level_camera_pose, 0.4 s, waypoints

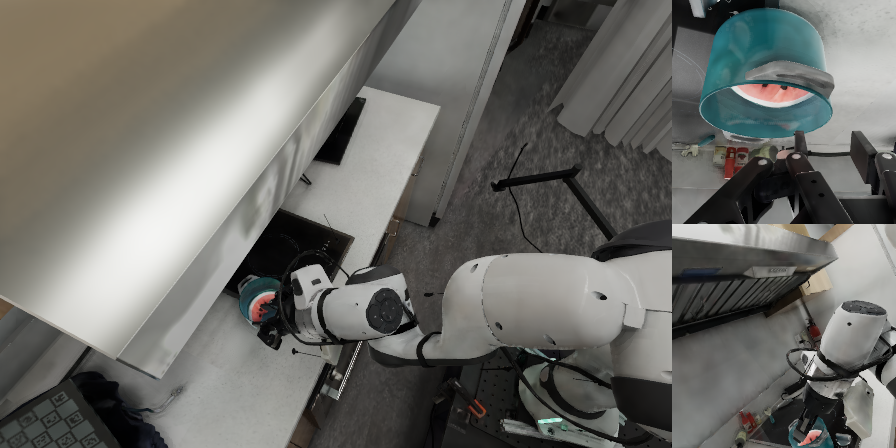R -161 752 272, -69 68 22, -30 1 -96, 38. Camera 1065, 0 83 56, 100 0 0
R460688318431568522470501404038

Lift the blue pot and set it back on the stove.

R454698318428567520473500404038
